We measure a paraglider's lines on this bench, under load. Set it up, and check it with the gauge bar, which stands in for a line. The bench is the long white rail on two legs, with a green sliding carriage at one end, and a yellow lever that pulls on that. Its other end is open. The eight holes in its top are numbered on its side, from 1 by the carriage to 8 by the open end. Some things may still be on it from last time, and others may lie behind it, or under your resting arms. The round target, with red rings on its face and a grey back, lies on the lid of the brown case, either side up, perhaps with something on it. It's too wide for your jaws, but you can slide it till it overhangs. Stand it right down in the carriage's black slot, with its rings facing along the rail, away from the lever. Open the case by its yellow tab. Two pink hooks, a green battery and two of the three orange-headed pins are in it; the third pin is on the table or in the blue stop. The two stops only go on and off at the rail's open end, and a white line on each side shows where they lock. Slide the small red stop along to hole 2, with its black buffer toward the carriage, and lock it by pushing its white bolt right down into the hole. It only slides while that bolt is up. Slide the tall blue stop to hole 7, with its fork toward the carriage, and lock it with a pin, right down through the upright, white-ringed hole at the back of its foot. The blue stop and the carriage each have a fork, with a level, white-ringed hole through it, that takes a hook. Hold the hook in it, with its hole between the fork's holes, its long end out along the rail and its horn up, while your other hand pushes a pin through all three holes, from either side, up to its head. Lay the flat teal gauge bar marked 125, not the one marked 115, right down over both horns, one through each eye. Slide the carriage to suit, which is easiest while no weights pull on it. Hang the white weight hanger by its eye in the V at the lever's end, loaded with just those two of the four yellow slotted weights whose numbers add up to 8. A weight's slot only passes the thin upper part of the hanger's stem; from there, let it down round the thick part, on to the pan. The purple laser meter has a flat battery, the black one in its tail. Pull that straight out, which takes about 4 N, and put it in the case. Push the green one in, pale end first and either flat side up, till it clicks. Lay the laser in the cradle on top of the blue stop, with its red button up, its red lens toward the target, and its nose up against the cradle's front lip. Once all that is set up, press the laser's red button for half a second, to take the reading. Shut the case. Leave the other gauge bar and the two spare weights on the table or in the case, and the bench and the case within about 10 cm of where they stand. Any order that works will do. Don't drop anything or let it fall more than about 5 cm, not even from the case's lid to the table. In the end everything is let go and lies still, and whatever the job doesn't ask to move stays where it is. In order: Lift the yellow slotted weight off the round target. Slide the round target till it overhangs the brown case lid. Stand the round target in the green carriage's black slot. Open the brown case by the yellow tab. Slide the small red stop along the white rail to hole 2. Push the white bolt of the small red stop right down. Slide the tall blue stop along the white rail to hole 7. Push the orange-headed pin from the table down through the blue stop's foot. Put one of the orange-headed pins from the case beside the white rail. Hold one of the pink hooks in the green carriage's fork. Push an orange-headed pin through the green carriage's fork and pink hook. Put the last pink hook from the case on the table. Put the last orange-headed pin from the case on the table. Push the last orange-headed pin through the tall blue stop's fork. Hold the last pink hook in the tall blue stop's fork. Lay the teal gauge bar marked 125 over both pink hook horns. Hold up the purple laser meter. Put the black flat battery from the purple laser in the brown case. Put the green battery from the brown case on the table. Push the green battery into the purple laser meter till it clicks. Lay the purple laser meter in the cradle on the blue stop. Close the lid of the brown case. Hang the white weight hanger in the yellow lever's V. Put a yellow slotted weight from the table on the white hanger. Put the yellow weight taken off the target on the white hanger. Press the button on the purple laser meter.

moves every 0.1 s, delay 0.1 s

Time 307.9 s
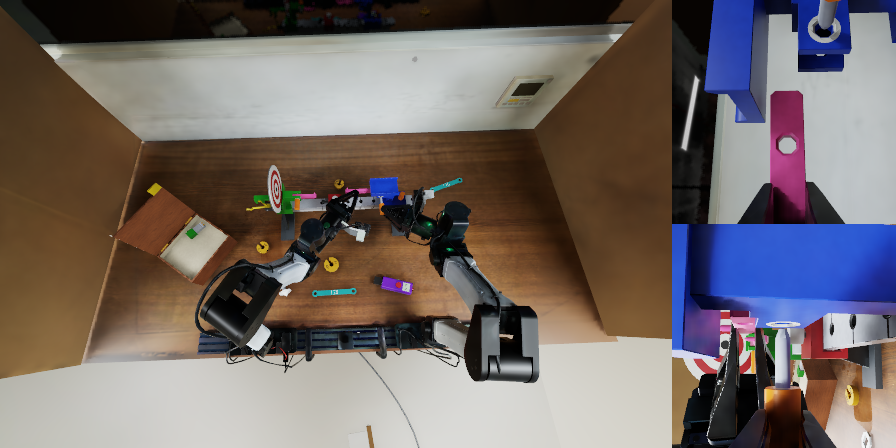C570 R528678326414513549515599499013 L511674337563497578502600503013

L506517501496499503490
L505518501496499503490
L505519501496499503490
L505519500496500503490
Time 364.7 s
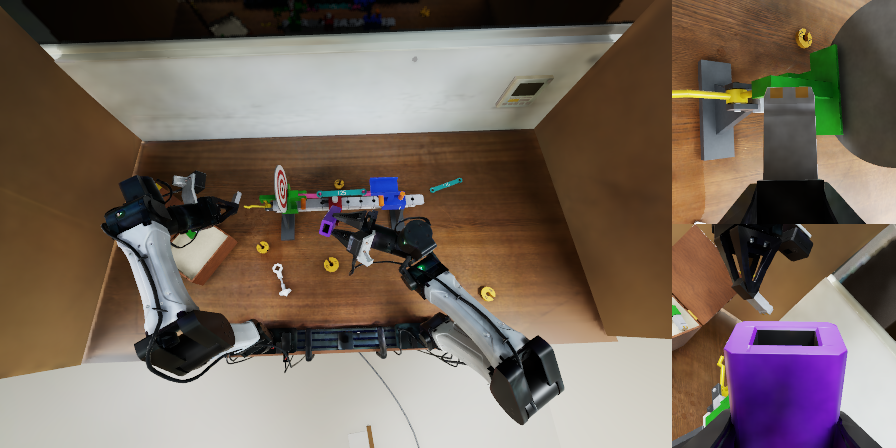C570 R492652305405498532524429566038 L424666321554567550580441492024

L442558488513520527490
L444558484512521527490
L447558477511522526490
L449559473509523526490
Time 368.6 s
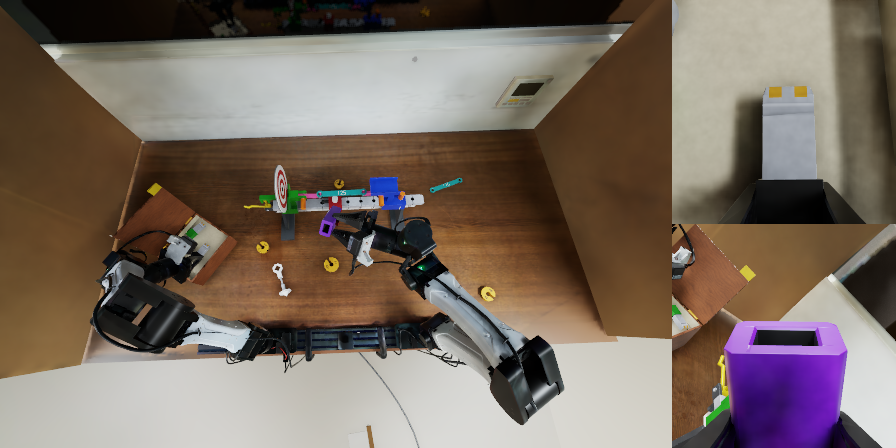C570 R492653305405498532524429566038 L383716302533579551583501444024

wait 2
L499503499
L499505498
L499508497498500501490
L499511496
L500500500500500500490
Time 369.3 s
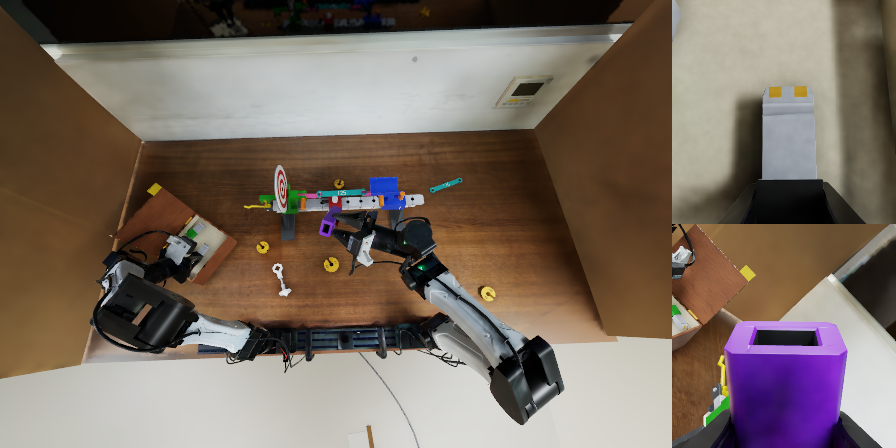C570 R492653305405498532524429566038 L383716302533579552583501444024

hold
hold
hold
L500501500500500500532
L500500500500500500532
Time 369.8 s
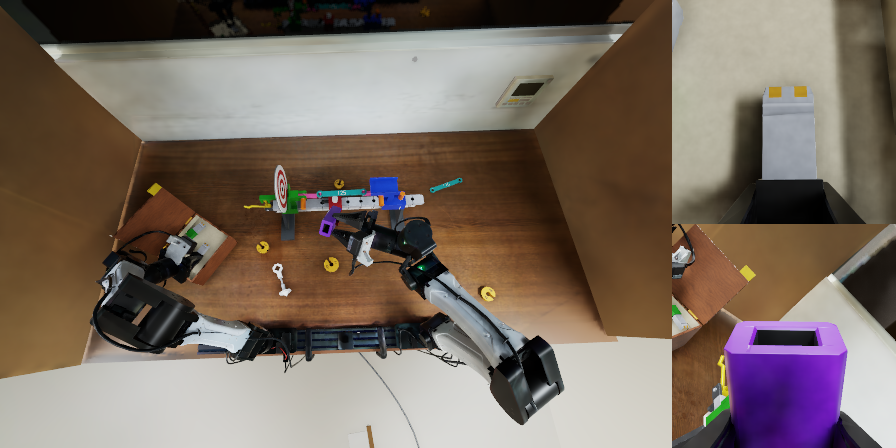C570 R492653305405498532524429566038 L383716302533579552583502444030

L500500500500500500520
hold
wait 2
L498495496
L495489491
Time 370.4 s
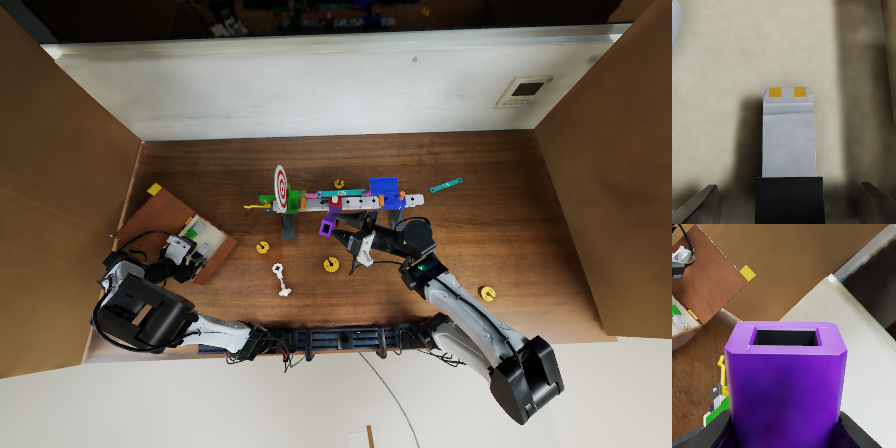C570 R492653305405498532524429566038 L383716302533579552583502444055

L490474491497501505500
L484460493494502510500
L486459513488503521493
L487461532483505530493
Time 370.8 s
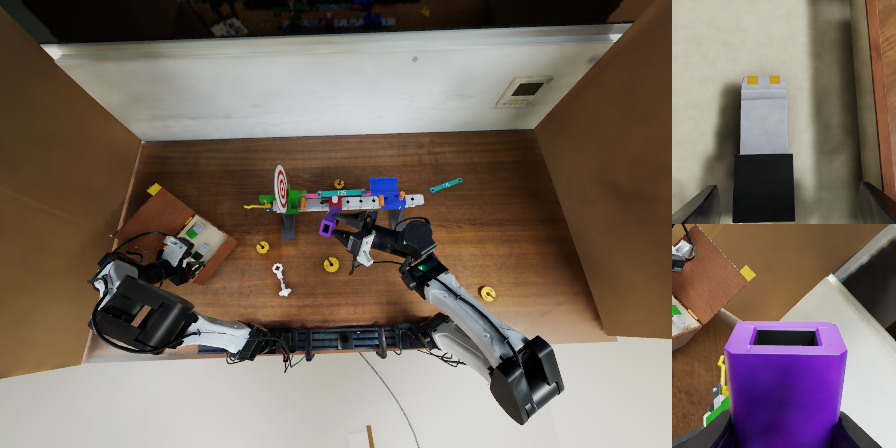C570 R492653305405498532524429566038 L383712299535582546582496443054

L496466544478504532484
L496472544476501532487
L493475539474497533494
L490479538474496534500
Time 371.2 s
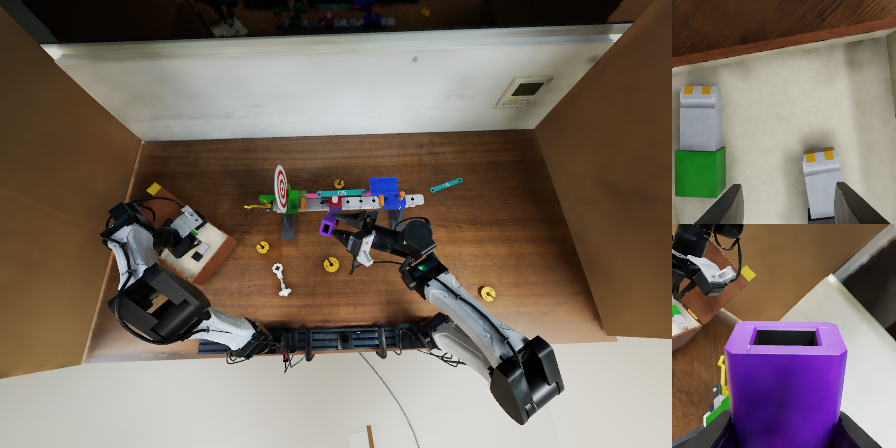C570 R492653305405498532524429566038 L387701317510597521572508431037

L486494533476495531500
L482503528479495530500
L479507515487494522500
L478507504494494515500
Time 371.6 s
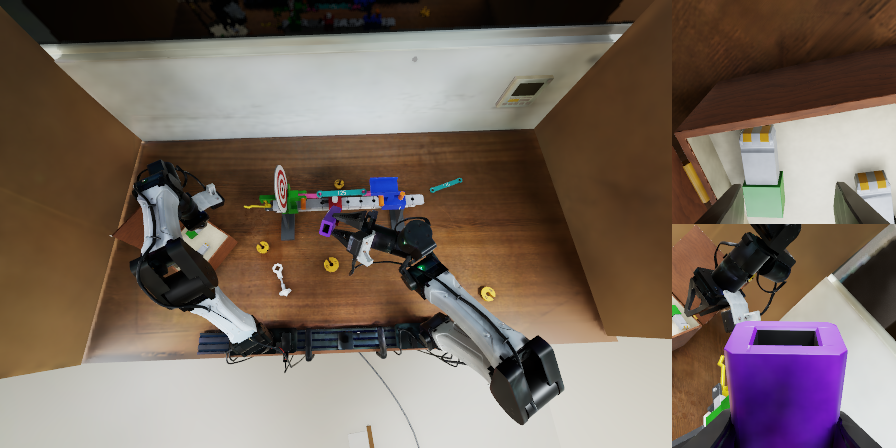C570 R492653305405498532524429566038 L387704327485599497568508427037

L482498500499495510500
L486494500501496507500
L490495499500497505500
L491495500501497504500
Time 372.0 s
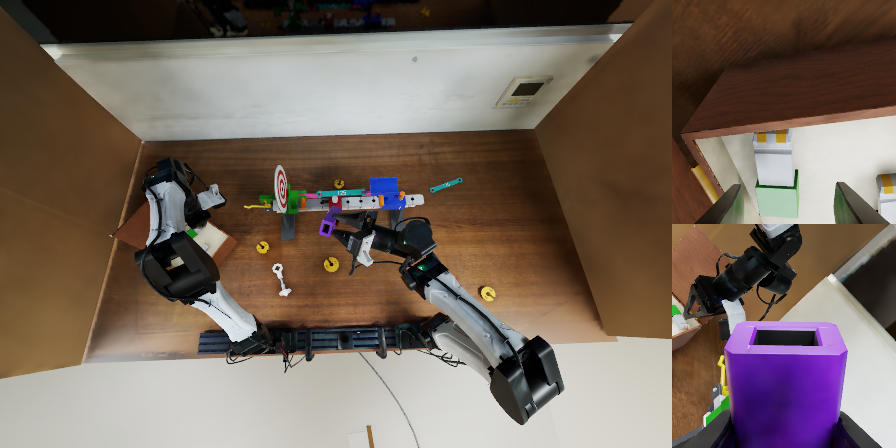C570 R492653305405498532524429566038 L385705327480598495569510428037

L492495500501497504500
L492495501501497503500
L493496501501498503500
L495496501
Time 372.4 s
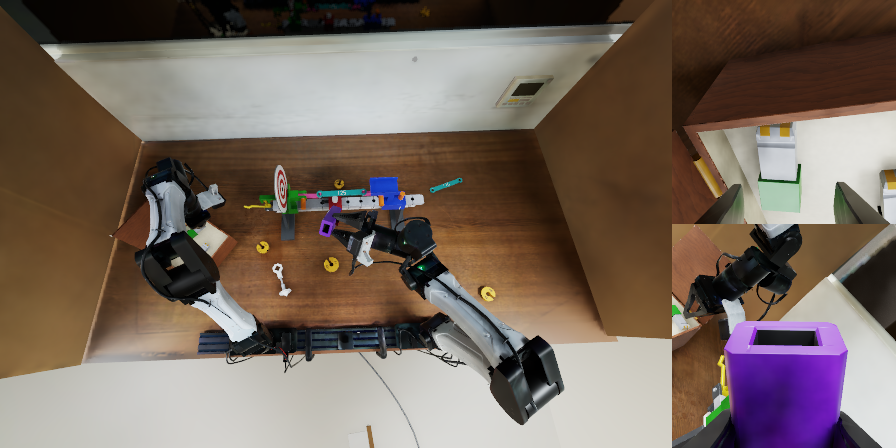C570 R492653305405498532524429566038 L384705327478597494569511429037

L496496502
L498497501
L498497502
L499497502
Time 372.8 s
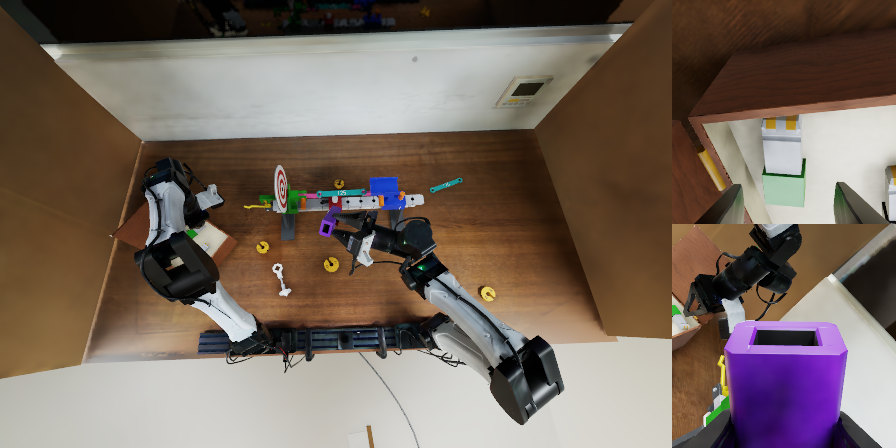C570 R492653305405498532524429566038 L383705327477597494570512430037

L500497502
hold
hold
L498508500500499500500
L496516499
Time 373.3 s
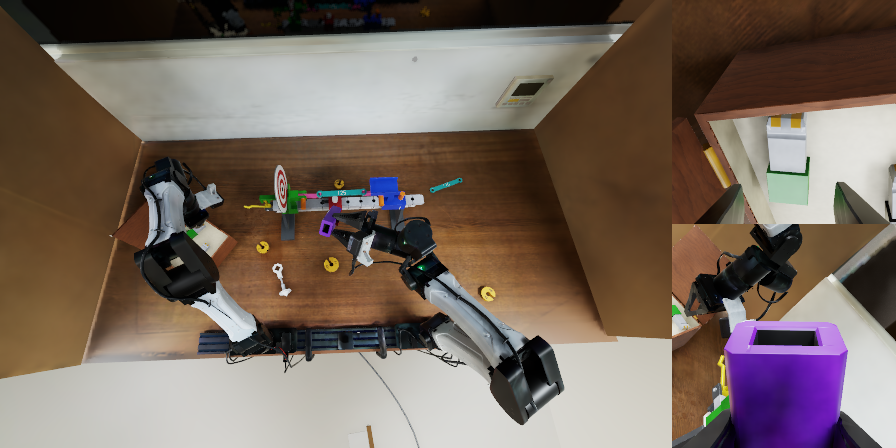C570 R492653305405498532524429566038 L383704328476597496570514430037

L497520497
L500525491496499498500
L502528489495499497500
L502527489495499497500
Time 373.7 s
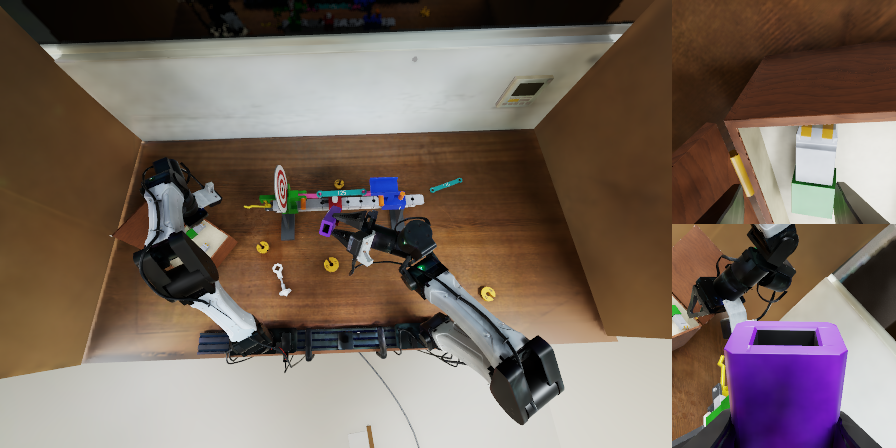C570 R492653305405498532524429566038 L380707330474597499570518431037

L503523489495500497500
L504521490495500497500
L504522490495500497500
L504524490495500497500
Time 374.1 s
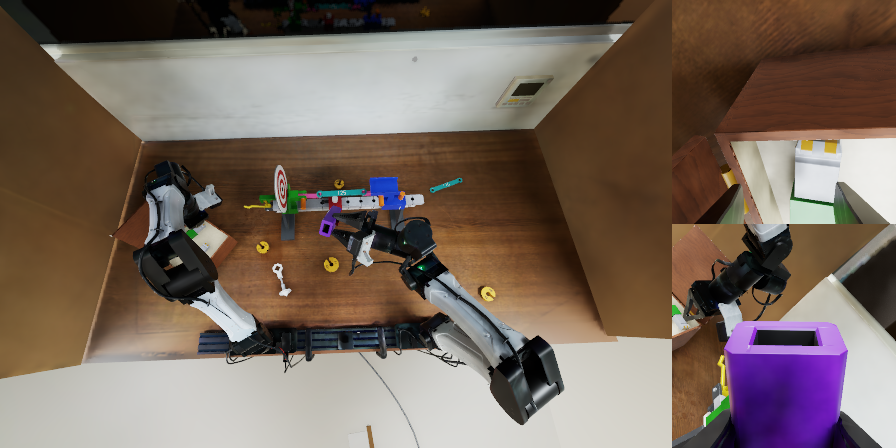C570 R492653305405498532524429566038 L380709329474597499571518432037

L503525489495501497500
L504522489495501497500
L505519489495501497500
L505516490495501497500
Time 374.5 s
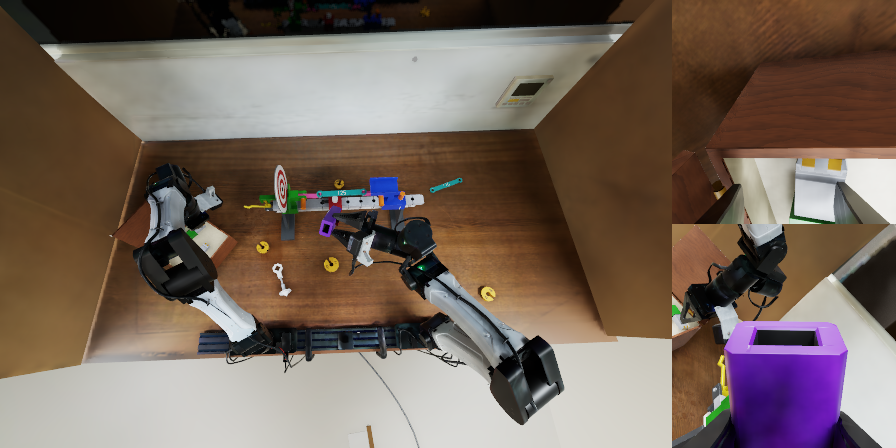C570 R492653305405498532524429566038 L379712329474597499571518432037

L506515491495501497500
L506515491495501497500
L506515491495501497500
L505514491495501497500
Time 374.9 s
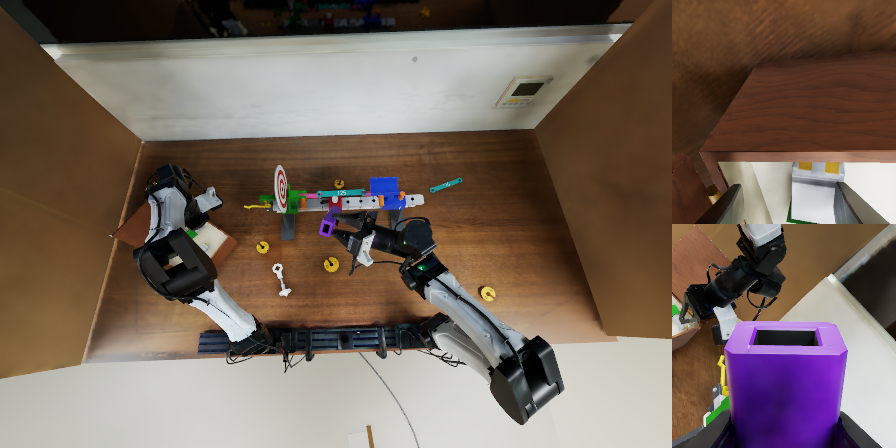C570 R492653305405498532524429566038 L379712329475597499571518432037

L505513492495501497500
L505513492495501497500
L503507495498501498500
L501502499499500500500
L501502499
L501502499
L501502499
L501502499
L501502499
L501502499
L501502499
L501502499
L504492499
L508481500
L510470501
L508459508504500502500
L504463513507500503500
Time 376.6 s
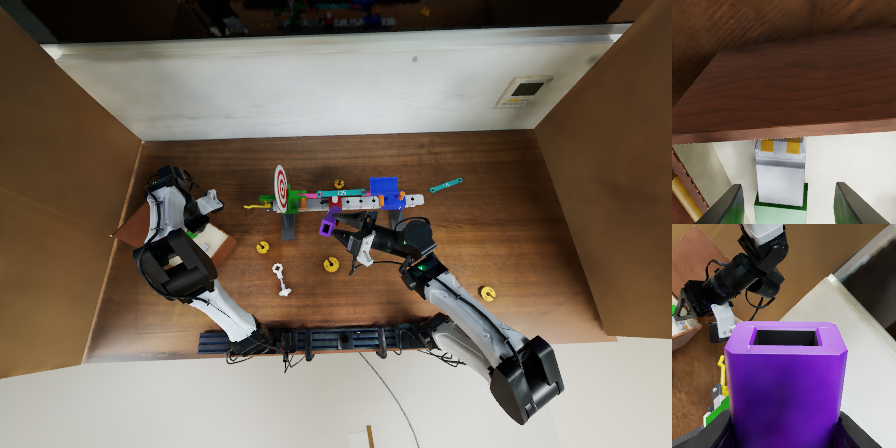C570 R492653305405498532524429566038 L381710325478597492572511432037

L503469513507501504500
L502473511507500504500
L502474511507500503500
L501474510507500504500
L501474510507501504500
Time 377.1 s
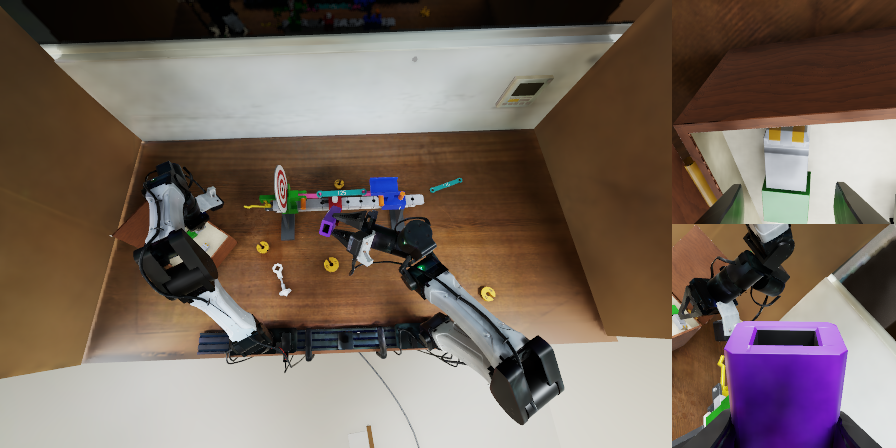C570 R492653305405498532524429566038 L382708326478597493572512432037

L501477508506500503500
L500483506504500502500
L500492503
hold
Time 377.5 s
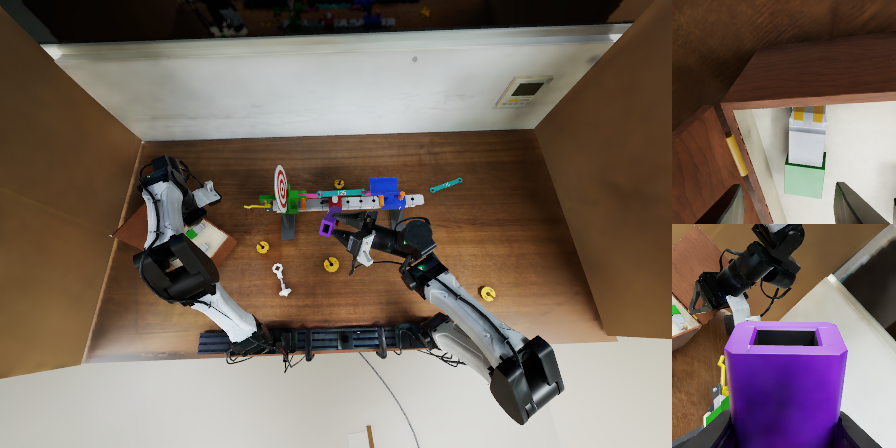C570 R492653305405498532524429566038 L382702329475597498571517432037

L501502499
L500502499
L500502499
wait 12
L500508496498501499500
L501514494497501498500
L501515493496501498500
L502518493496502498500
L501520494497502498500
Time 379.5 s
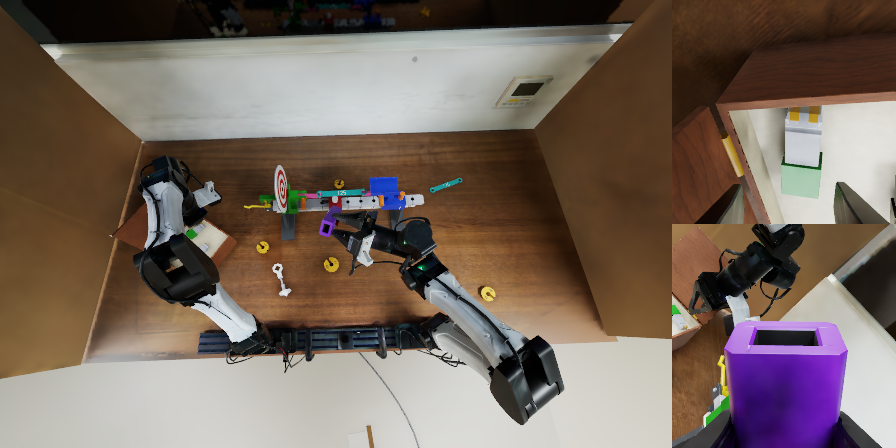C570 R492653305405498532524429566038 L382703328475597498571517432037

L500521494496502498500
L500517494497501498500
L499517495497501498500
L499520495497500498500
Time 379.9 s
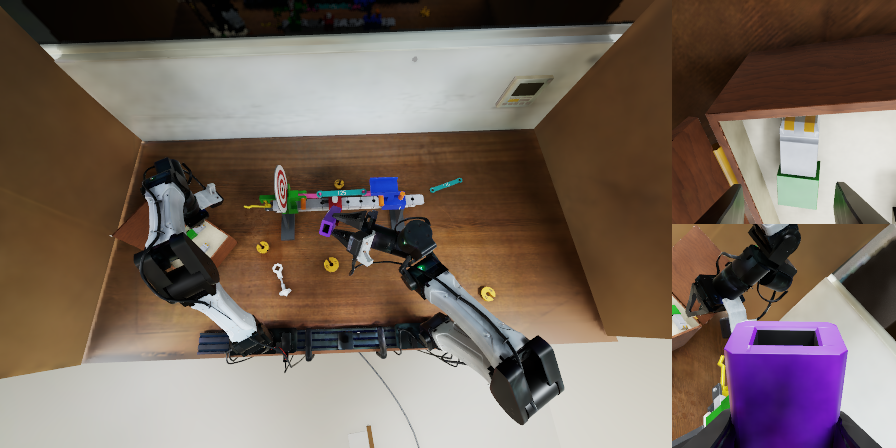C570 R492653305405498532524429566038 L382705328475597498570516431037

L498522494497500498500
L498523494497500498500
L499521493496500498500
L499518493496500498500
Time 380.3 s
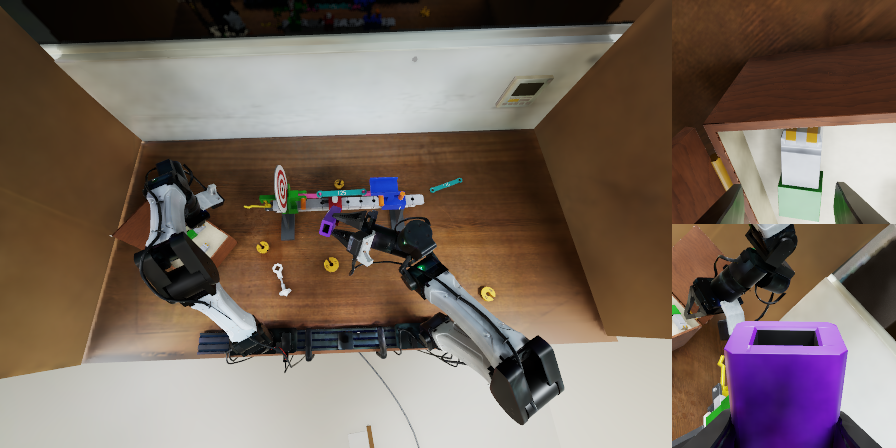C570 R492653305405498532524429566038 L382706328475597498570517431037

L499516493496500498500
L499516493496500498500
L499516493496500498500
L499516493496500498500
L499514494497500498500
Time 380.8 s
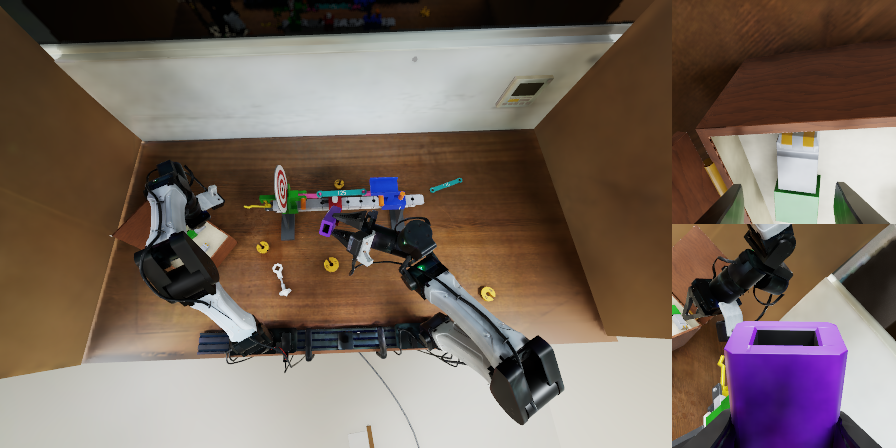C570 R492653305405498532524429566038 L382708328476597497570516430037

L499508497
L499502499
hold
hold
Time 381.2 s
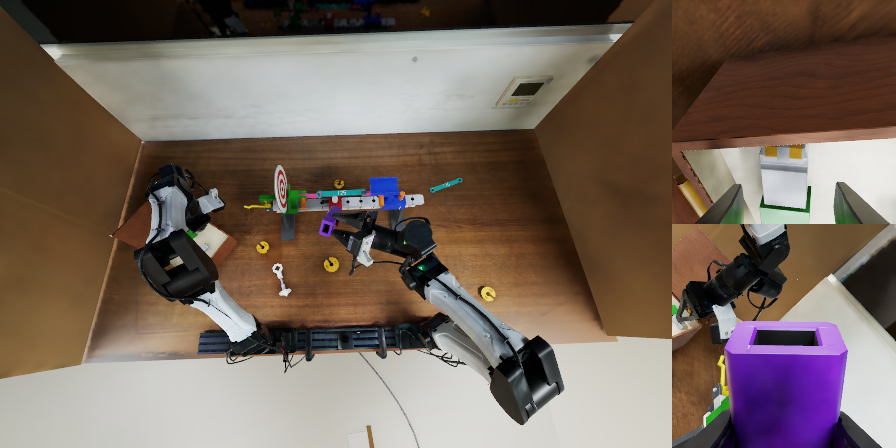C570 R492653305405498532524429566038 L382711326477597495570513430037

L499503500
L498507500
L499506499
L499507498
L498507499
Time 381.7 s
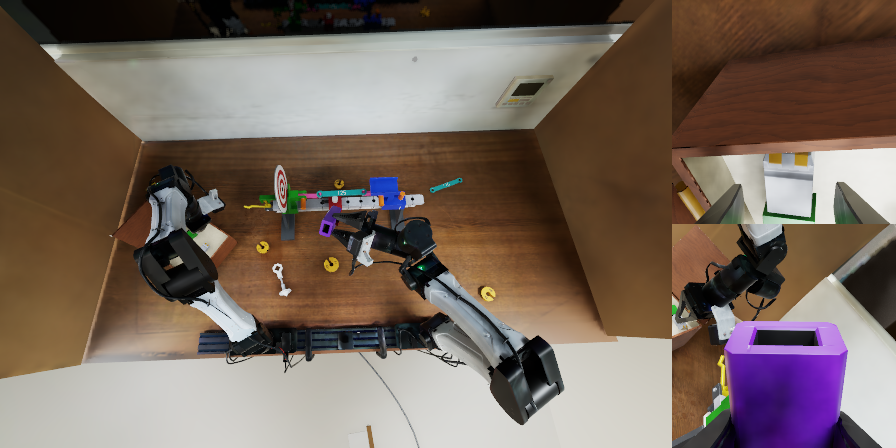C570 R492653305405498532524429566038 L381712326476597495570514430037

L498507499
L499508498
L499509498
L499507499
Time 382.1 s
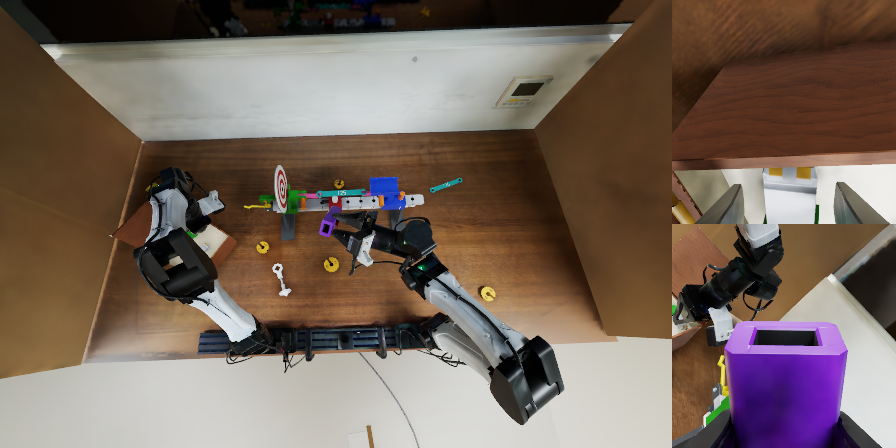C570 R492653305405498532524429566038 L380714326476597496570514430037

L499505499
L500502499
hold
hold
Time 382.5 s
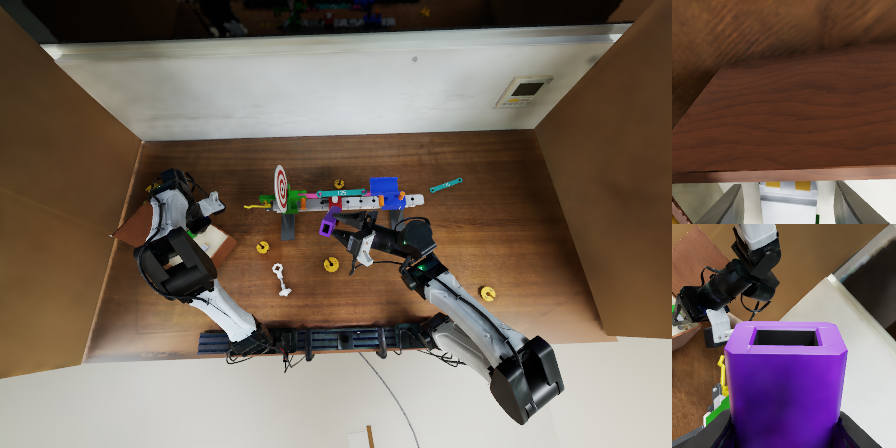C570 R492653305405498532524429566038 L380715326476597495570514430037

L500503500500500500490
L500504500500500500490
L500504500500500500494
L500504499
L500504499
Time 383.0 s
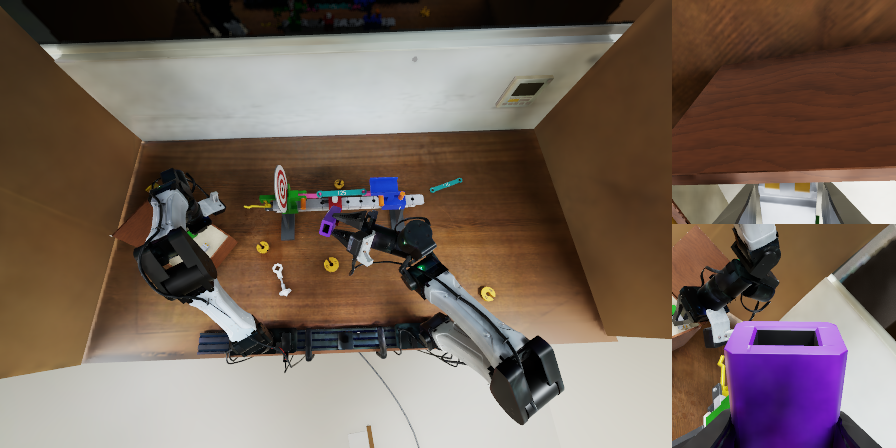C570 R492653305405498532524429566038 L380715326476597495570514430027

L500504499
L500504499
L500504499
L500504499
L500504499
L500504499500500500483
L500504499500500500483
L500503499500500500488
L500503499500499500489
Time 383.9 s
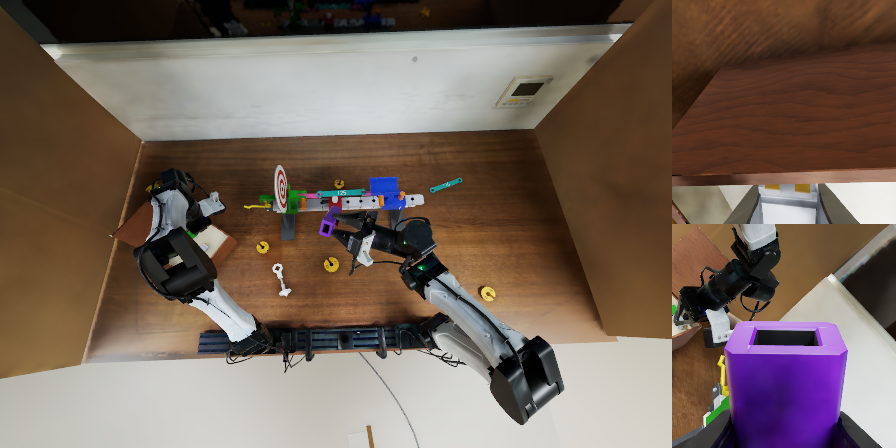C570 R492653305405498532524429566038 L380715326476597495570514430021

L500503499500499500489
L500503499
L500503499
L500503499
L500503499
L500503499
L500503499
L500503499
L500503499
R507502500499504498490 L500497499
R515504500497507497490 L501491499
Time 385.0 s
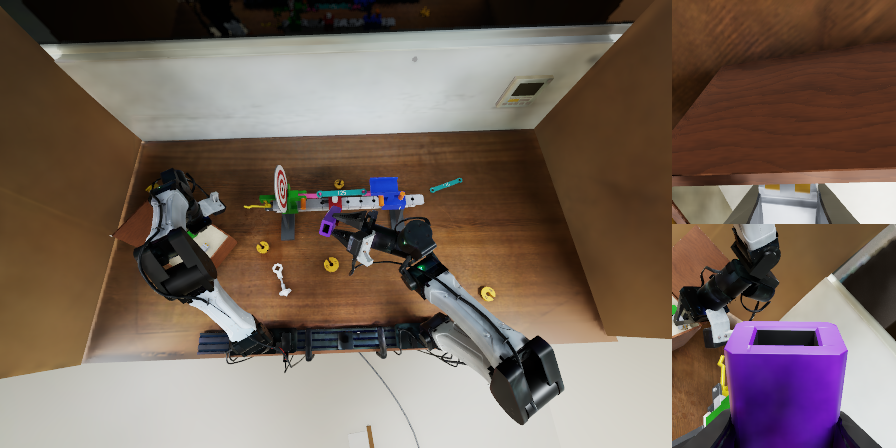C570 R492653305405499532524430567038 L380715326476597495570514430021

R534507499494517496490 L502475497
R548509498492524494490 L503460496
R559511500491530493490 L517452484504502500490
R563510503492533493490 L530448474509504501490
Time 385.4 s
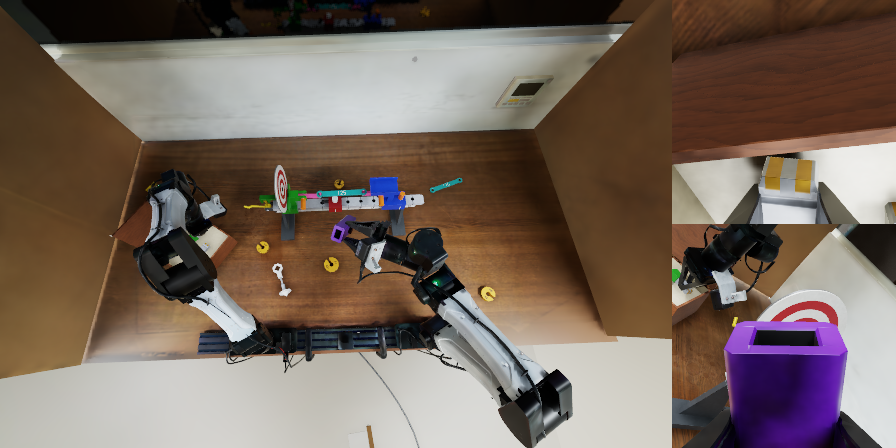C570 R505657301413512548530436571038 L382712322479597489570507429021

R564513505491535492490 L548451461510508500490
R565515506490535491490 L558460458510511499490
R566514506490535491490 L567471464508516500490
R566510506491535491490 L572478469507520500490
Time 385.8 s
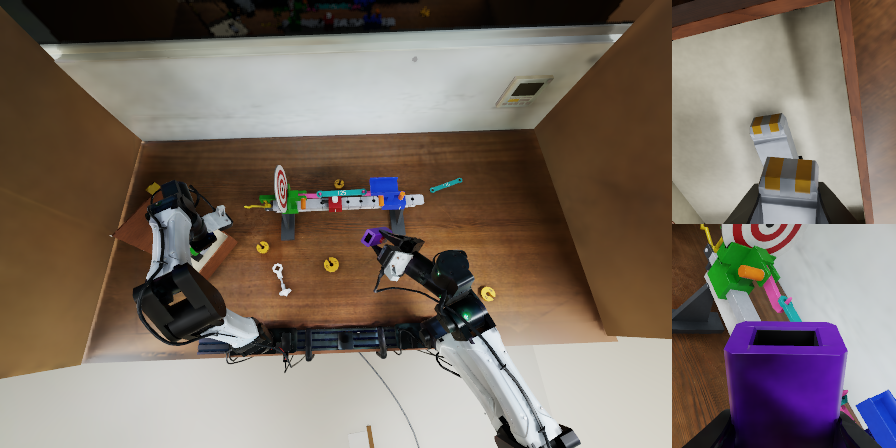C570 R522664299433527569544440567038 L396702307479598495565511425021

R566501504493535492490 L575480475506523502490
R567496502494535493490 L576481476505524502490
R568497500493535493490 L575486478504524503490
R568498498493534492490 L572490479504521504490
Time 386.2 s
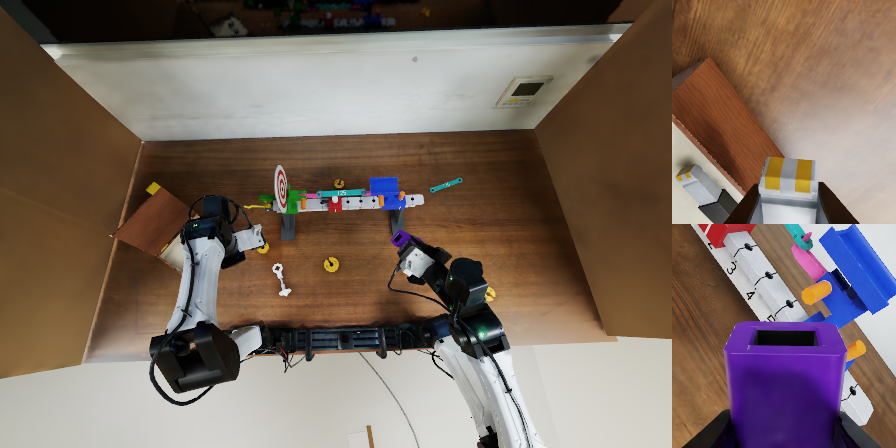C570 R543671298465546582560444557038 L421697298478597505541514410021

R554496498496527494490 L570499483502518503490
R540493498498520495490 L567506488501515502490
R522491499500511497490 L563520496498511501490
R512489500502506498490 L561533503495508500490
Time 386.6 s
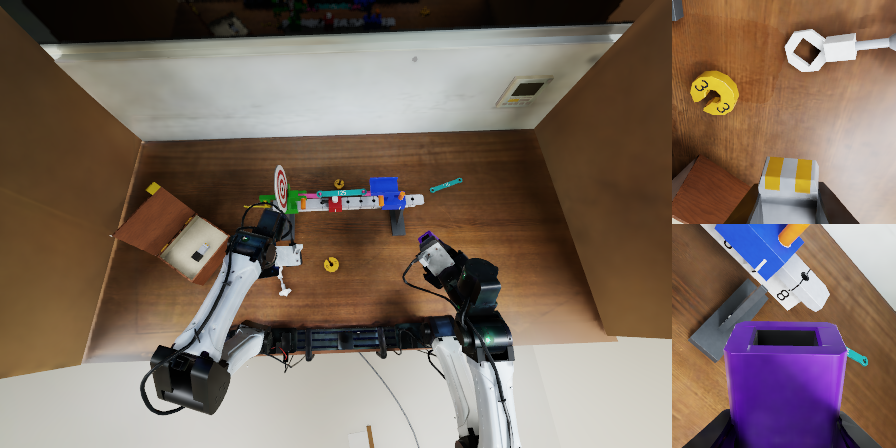C570 R560674297493555583571444543038 L448699293479597510511513401021

R506489500502503499490 L555547511492505499490
R504489500502502499490 L551552514490503498490
R504490500 L541546512491501497490
R503490501 L536536513494501495490
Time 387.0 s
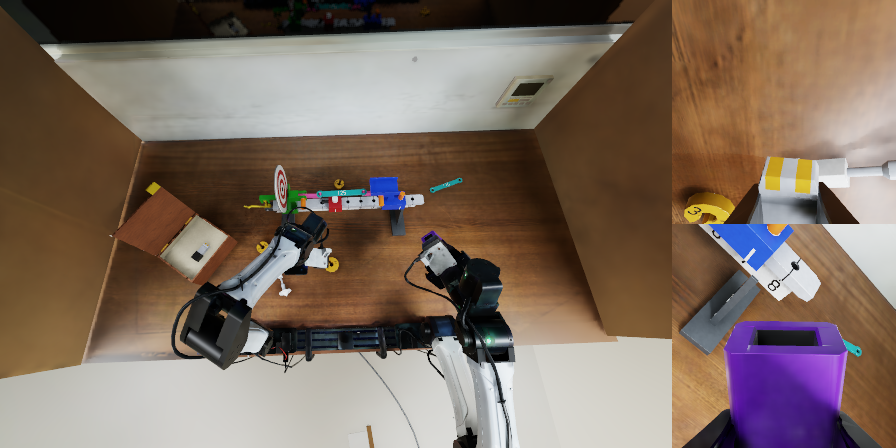C570 R560673297494555583571443542038 L462716296476597501503502400021

R503492501 L527520512499500494490
R501496500 L520512509501499495490
L514502506502499496490
L512498505502499496490
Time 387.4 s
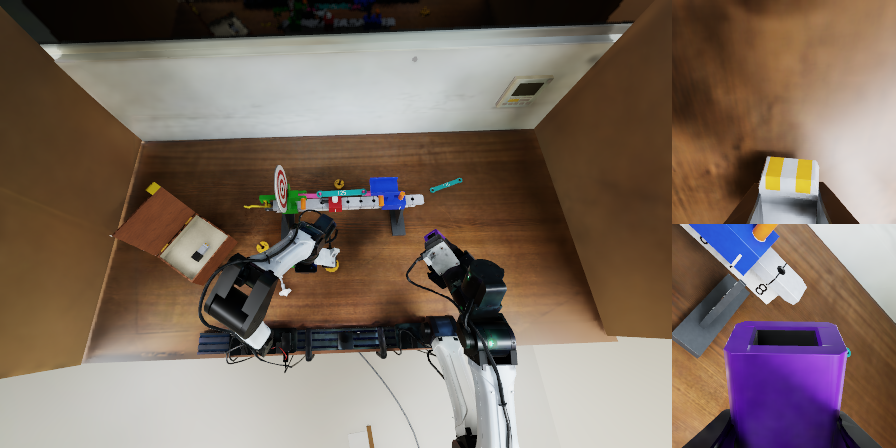C570 R561671297496553585571442540038 L467727298478597497503497400021

L511496504502499497490
L510495503502499497490
L510495503502499497490
L510495503502500497490
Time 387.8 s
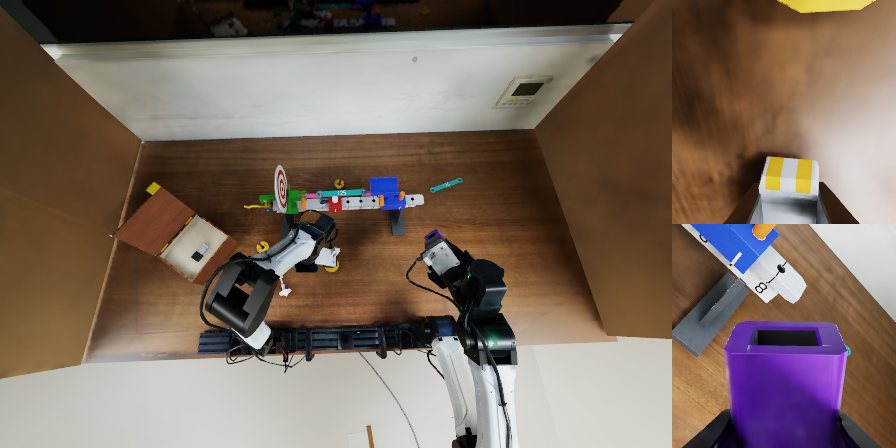C570 R561671297496553584571442540038 L467727298478598497503497400021

L509495503
L507495504
L505495505
L503496504
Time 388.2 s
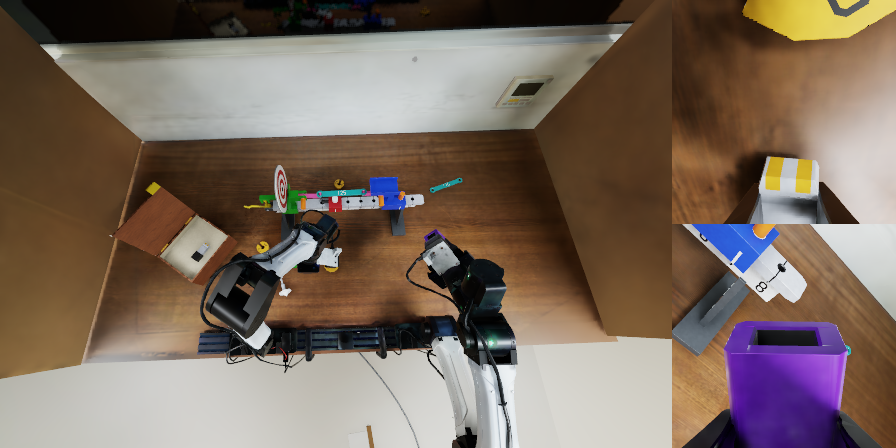C570 R561671297496554584571442540038 L469727298480598497503498400021

L501497502
L500498501
L500498501
L500498501
L500498501
L500498501
hold
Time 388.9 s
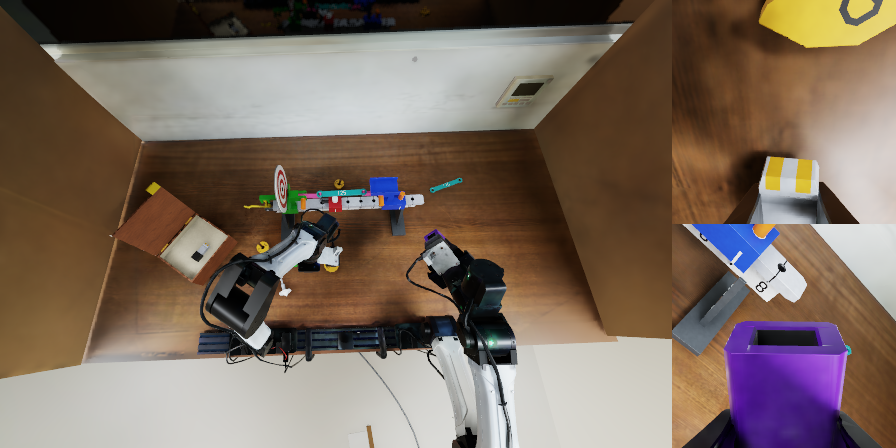C570 R561671297496554584571442540038 L470726299481598498503499400021

hold
hold
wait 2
L499503500
L498506501
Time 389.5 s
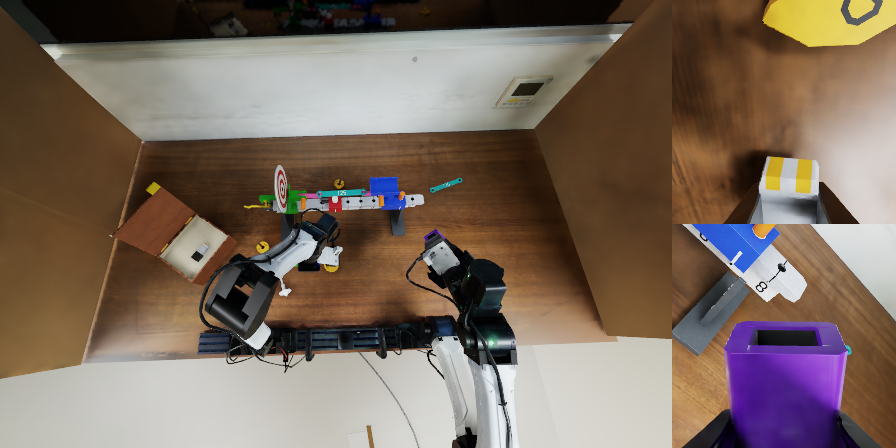C570 R561671297496554584571442540038 L470726299481598499503500400021

L498506499
L496508497498499501490
L495511495
L494514495
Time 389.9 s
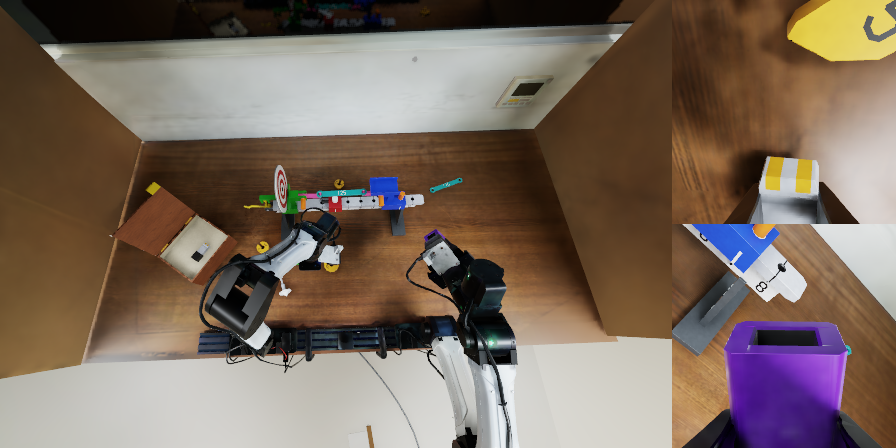C570 R561671297496554584571442540038 L471726301483599502503502400021

L493517493497500501490
L492517490495500502490
L490515487494500503490
L490514487494500503490
